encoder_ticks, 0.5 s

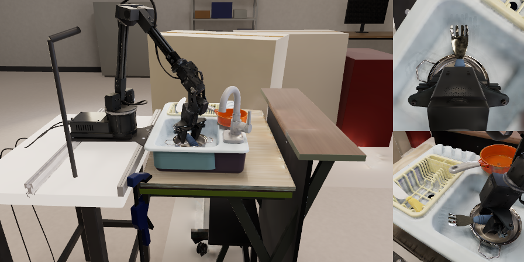R joints -27 11 35 12 60 -157, 215 -83 59, -18 26 -95, 84 54 -1, 36. Camera 261 -900 421, -2 92 -39, 100 2 -1
1744,2171,2448,2180,2732,262,36

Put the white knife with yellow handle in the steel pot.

1788,2058,2293,2119,3070,476,37
